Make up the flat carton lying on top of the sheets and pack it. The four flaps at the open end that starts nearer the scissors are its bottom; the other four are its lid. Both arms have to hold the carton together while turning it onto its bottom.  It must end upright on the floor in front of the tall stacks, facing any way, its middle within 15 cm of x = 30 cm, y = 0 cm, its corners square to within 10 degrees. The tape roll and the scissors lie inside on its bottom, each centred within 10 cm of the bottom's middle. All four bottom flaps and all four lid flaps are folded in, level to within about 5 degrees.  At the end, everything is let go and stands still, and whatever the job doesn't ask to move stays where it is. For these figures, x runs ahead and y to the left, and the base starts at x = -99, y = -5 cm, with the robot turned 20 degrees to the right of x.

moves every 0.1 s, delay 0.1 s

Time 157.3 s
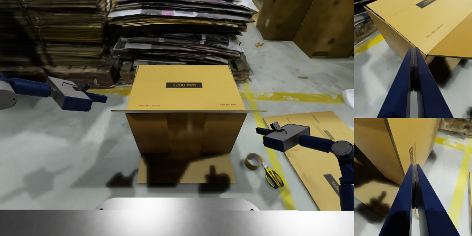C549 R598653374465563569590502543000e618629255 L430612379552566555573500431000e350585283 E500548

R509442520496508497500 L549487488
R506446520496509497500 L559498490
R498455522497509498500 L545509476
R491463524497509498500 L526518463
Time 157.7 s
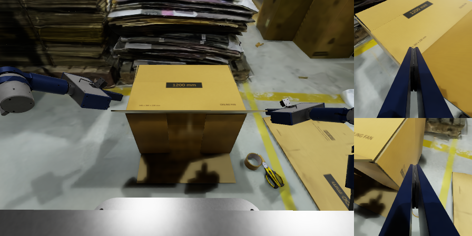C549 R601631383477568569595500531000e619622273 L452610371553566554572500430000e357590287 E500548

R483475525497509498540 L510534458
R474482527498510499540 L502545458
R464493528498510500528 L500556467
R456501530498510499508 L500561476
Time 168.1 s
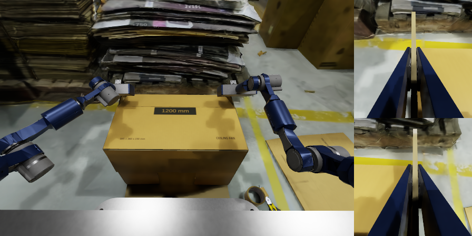C549 R569649426500574567600498502004e585600303 L432649425501574568600498500004e399595307 E500548

R500482495503501500497 L500482495503500500497
R501477493504499499497 L500477494505499499497
R501474492505499499497 L500475492505499499497
R501472496506499499497 L501472496506499499497
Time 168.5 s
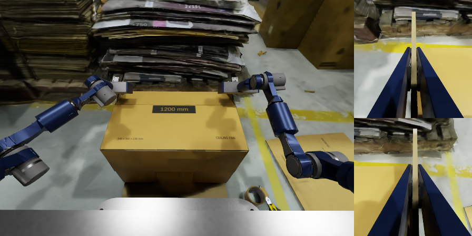C549 R568641423500570571600500499004e586603301 L431641423500570571600500500004e396596305 E500548

R501470501508499499497 L502470500508499499497
R503463508511499499497 L503463508511499499497
R504459514514499499497 L504459514513499499497
R504458516514499499497 L504458516514499499497
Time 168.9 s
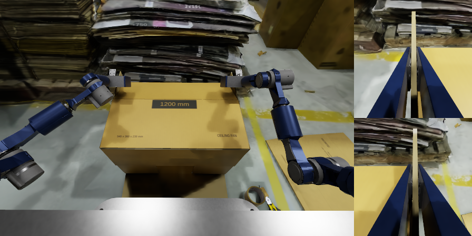C549 R569627425500560580600501500004e588606298 L431627424500560580600500500004e393598304 E500548

R505458516514499499497 L505457516514499498497
R503465512515499499497 L503464512515499498497e505510495
R501472509516500499497 L502471508516500499497e504516490
R501477507515500498497 L501476507516500499497
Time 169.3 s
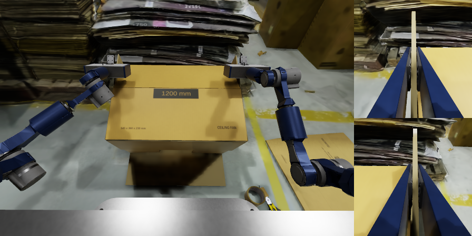C549 R570609432499538593600501500004e590608297 L432609431499538593600501500004e394600302 E500548

R501478506515499498497 L501478506515499499497
R501482504516499499497 L501482504515500499497
R500489502516500499497e495514485 L501489502516500499497
R500491500516500498497e493514485 L500493500516500498497
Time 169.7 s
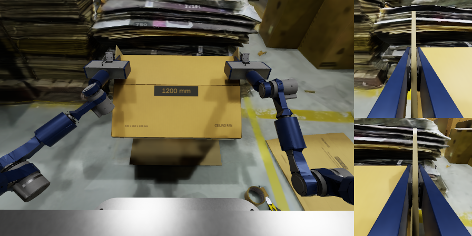C549 R570601434499515599600501501004e590613292 L433601433500514599600501500004e397607297 E500548

R501494499515500498497 L501496498515500499497
R500503498515500499497 L501502497515500499497
R500509497516500499497 L501509496516500500497
R500513493513500499497 L501515494513500500497
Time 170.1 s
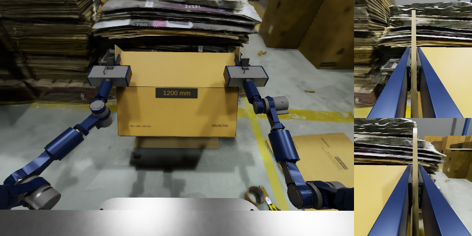C549 R571602433499492600600500501004e587618286 L434601432500491600600500500004e401614291 E500548

R500515491511500499497 L501517492511500500497
R500516490508500499497 L500515490508500499497
R500517488505500499497 L499515489505500500497
R499509493 L500509493
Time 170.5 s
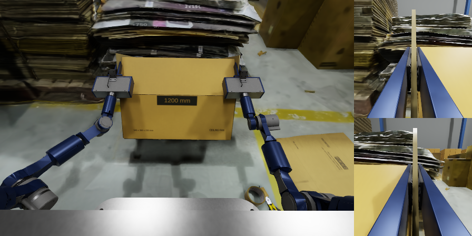C549 R571608429499481598600500501004e583620282 L434608429500480598600500500004e400614290 E500548

R500502498 L500502498
hold
hold
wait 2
R500502492498501499508 L500502492498501499508
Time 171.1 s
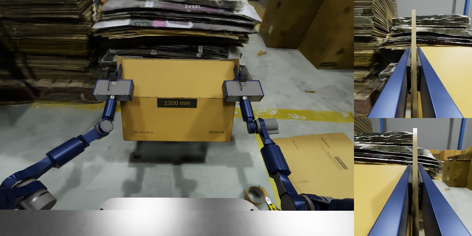C549 R571610428499480598600500501004e582622279 L434609428500479598600500500004e399616288 E500548

R500504485496501499500 L500504484496501499500
R500508480495501500500 L499509480495501499500
R500509478495501500500 L499510478495501499500
R499512472493500500500 L500515472492500499500
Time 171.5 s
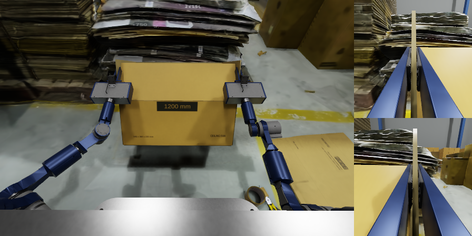C549 R571610420501484599600499499004e583626272 L434610420501485599600500498004e398621280 E500548

R499515467490500500500 L500518467490500500500
R500517464489500500500 L499520464489500499500
R500520462489500501500 L500522462489500499500
R500522461489500501500 L500524462489501499500
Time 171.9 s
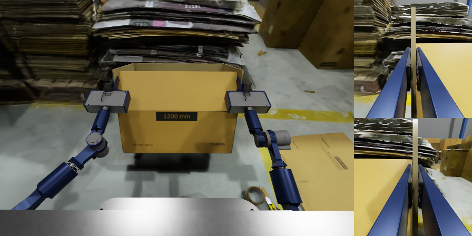C549 R571614407501497600600499499004e585631260 L434613407501496600600500499005e397628268 E500548

R499524461488500500500 L500524461488501499500
R499526462488500500500 L499527461488500499500
R500527463488500500500 L499530463488500499500e494506473
R500527464488500500500 L499529464488500500500
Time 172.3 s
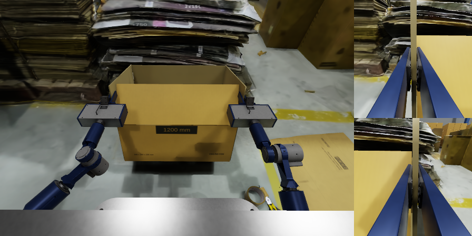C549 R571624389501515599600499499004e586634246 L433624389501514599600499499004e393632255 E500548

R500527465489500500500 L500529465488500500500
R500527468490500500500 L500528469490500500500
R500526471490500500500 L500527471491500500500
R500522476492500500500 L500523476492500500500
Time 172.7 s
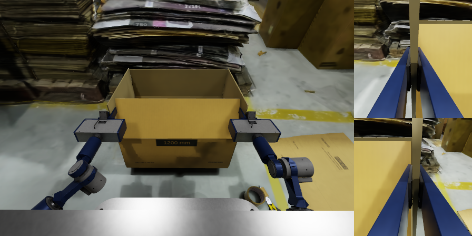C549 R571633377501528596600500499004e587634237 L433633377502527596600499499004e391633247 E500548

R500520479493500500500 L499521479492500500500
R500518483494500500500 L500517483494500500500
R499515486495500500500 L500515486495500500500
R499514487495500500500 L500514488495500499500
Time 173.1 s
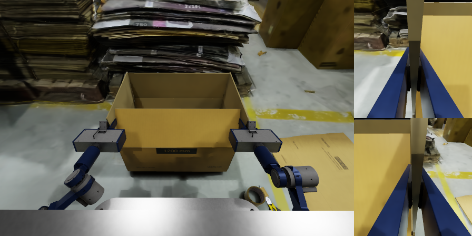C549 R571640369501536593600500499004e587634231 L434641369502536593600499499004e390633242 E500548

R500514487495500500500 L500513488496500499500
R500508493 L500508493
R500503498 L500503498
hold
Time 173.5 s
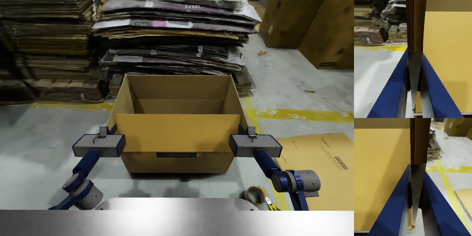C549 R571644366501541591600500499004e587634228 L433645366502540592600499499004e389633240 E500548

hold
hold
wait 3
R500501500500500500526 L500501499499500500526
R500501500500500500526 L500501500500500500526
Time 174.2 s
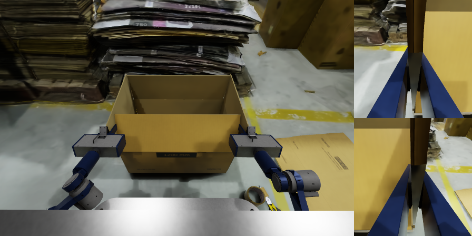C549 R571645366501542591600500499021e587634228 L433646365501541591600499499021e389633240 E500548

R500499500500500500508 L500499500500500500509
hold
hold
hold
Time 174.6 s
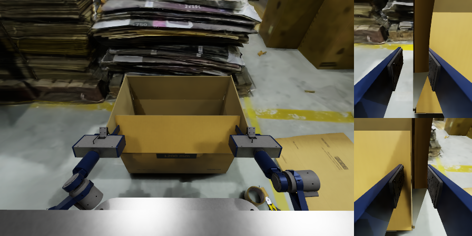C549 R571645365501542591600500499029e587634227 L433646365501542591600499499030e390633241 E500548

R500499490 L500489494494500500500
R500497480 L500478488488500500500
R500497472 L500463485483499500500
R500496465 L502450482479499500500
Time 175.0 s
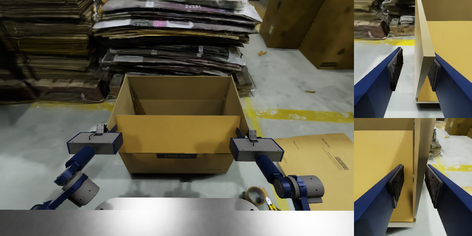C549 R571644360501542591600500499029e587633223 L432640361500553585600500500030e392632249 E500548

R500497469499499500500 L505441487482501499500
R500497475 L506438493486502499500
R512503485497501500500 L517457510489506500470
R524510492495502500500 L527476526490510501470e529467547
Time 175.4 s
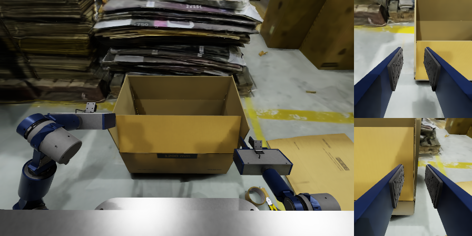C549 R572644347500544590600500499029e592631212 L436616359503574568600500496009e408622281 E500548

R539517493493502500500 L535495538491514501492e521472534
R549522491490503500500 L541505547492517501500
R548529486487503500505e537498504 L541511548492517501500
R542535481485503500505 L540509548492517501500
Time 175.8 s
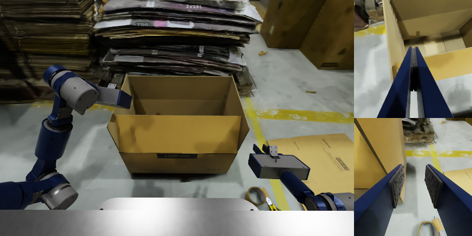C549 R591653344504556583600500495032e605630213 L451619377514583554596501474000e416609296 E500548

R532544474481503501500 L533517539491514502500
R523550469479503502500 L526523530491511503500
R519552467478503502500 L515535516489506504500
R518553466477503502500 L506544506488502505500
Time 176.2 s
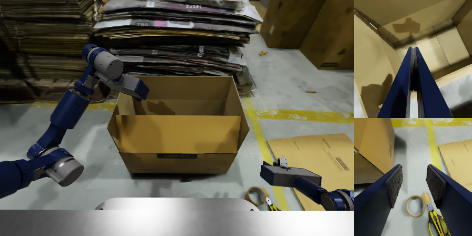C549 R601671332506576564600500491034e612630215 L461628389519590540591500459000e420597305 E500548

R516551468478502502500 L502547501488501506500
R515549469479502502500 L502548499487501506500
R512537476484502502500 L502538499490501504500
R509526483489502501500 L502527500493500503500
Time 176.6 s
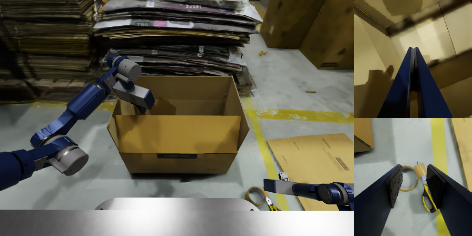C549 R609695317505594534599500486034e616630220 L462650389510597521591500458000e425589308 E500548

R504513492494501500500 L501512488494500503500
R501503499 L501498477494500503500
L500489470494500502500
L500483467495501502500
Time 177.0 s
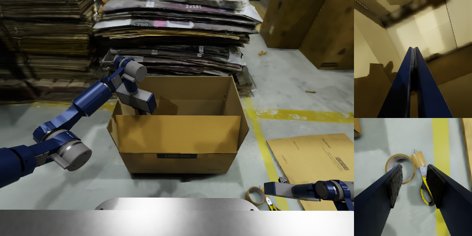C549 R610698315505596529599499485034e616630222 L463651382508599513591498458000e427588308 E500548

L499480465497501502500
L499479463
L499482459502500499500
L499486456505500497500
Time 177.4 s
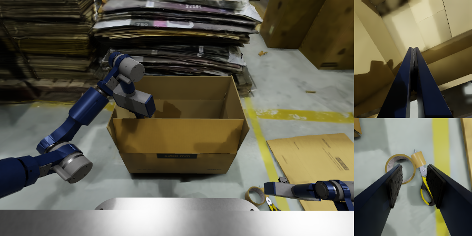C549 R610698315505596529599499485034e616630222 L463641367507599512591499458000e426598302 E500548

L498495452507500496500
L499500452508500496500
L499507451510501496500
L500512453511501494500
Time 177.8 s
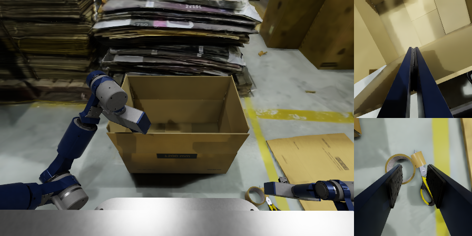C549 R610698315505596529599499485034e616630222 L463639350512596524591499458000e423613291 E500548

L499514460509500495500e487534454
L499512467508500496500e488527459
L499494487504500498500
L498477503502500499500
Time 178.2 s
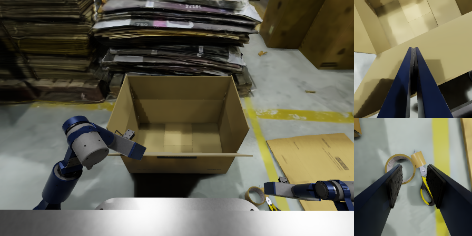C549 R610698315505596529599499485034e616630222 L462643335517592536591499458000e418626275 E500548

L499457514503500499500
L498445518503501499500
L492445523505502498500
L485451525505503499500
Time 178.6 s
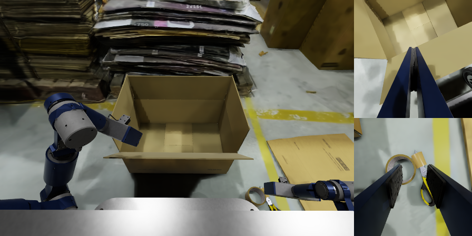C549 R610698315505596529599499485034e616630222 L461625341520590540591499458000e422619285 E500548

L468469528505505500500
L455483531506507500500
L446493533506507501500
L444496534507508501500
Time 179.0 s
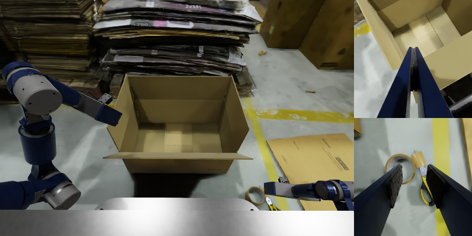C549 R610698315505596529599499485034e616630222 L443613355524586546586503449000e412611294 E500548

L443497534507508502500
L443497533506508502500
L445497531506508501500
L446497532506508501500
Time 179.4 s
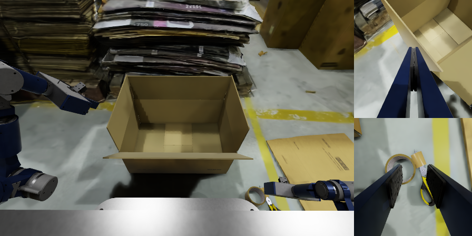C549 R610698315505596529599499485034e616630222 L419613369528582550578511438000e394609293 E500548

L458498524504506501500
L469497517503504500500
L485498509502503500500
L497499502
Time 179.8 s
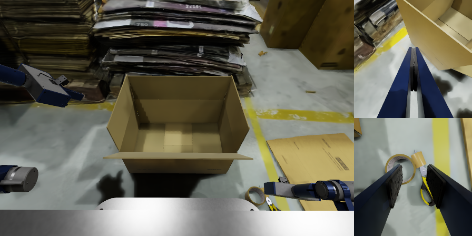C549 R610698315505596529599499485034e616630222 L404612377531579552574514434000e384606292 E500548

hold
hold
R500512501500499500500
R501525503500497500500
R502538505500496500500
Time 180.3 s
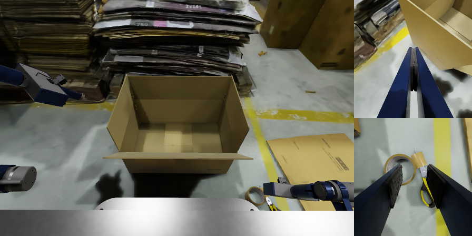C549 R610703316504596529599499488034e616630222 L405612377531579552574514434000e383606292 E500548

R502547506500495500500
R501540504500497501500
R501530502
R500524500
